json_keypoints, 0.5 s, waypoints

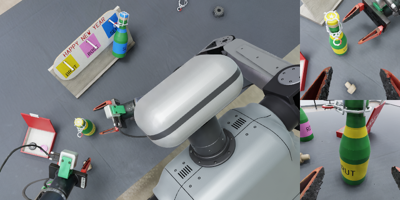R 329 145 78, 37 89 -25, 92 -39 0, 78. L 253 267 192, 39 -59 -71, -83 -56 0, 56. Camera 90 121 1064, 18 -15 -97, -64 -76 0
{"right": {"points": [284.3, 37.9, 107.7, 284.2, 164.0, 77.8, 374.4, 125.9, 77.4]}, "left": {"points": [205.8, 337.1, 277.0, 221.7, 245.5, 192.1, 284.5, 288.1, 191.9]}}

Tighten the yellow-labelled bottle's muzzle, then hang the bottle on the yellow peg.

{"right": {"points": [305.0, 92.7, 97.7, 303.7, 219.1, 68.9, 394.8, 181.8, 69.0]}, "left": {"points": [205.7, 337.1, 277.0, 221.8, 245.6, 192.2, 284.3, 288.0, 191.9]}}
